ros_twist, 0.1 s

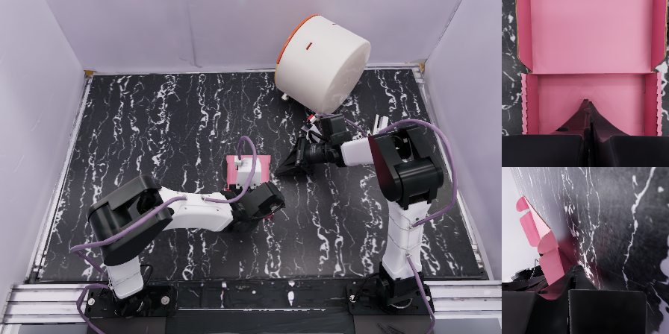R 355 -62 22, 19 83 -53, -3 -53 -85, 0. L 256 33 21, 75 -1 -66, -2 -100 0, 0. Camera -183 21 946, 51 0 -86, -1 -100 0

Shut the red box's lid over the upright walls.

right_twist: {linear: {x: -0.004, y: 0.028, z: 0.003}, angular: {x: 0.00, y: 0.00, z: 0.00}}
right_gripper: {position: 0.000}
left_twist: {linear: {x: 0.000, y: 0.000, z: 0.000}, angular: {x: 0.00, y: 0.00, z: 0.00}}
left_gripper: {position: 0.000}
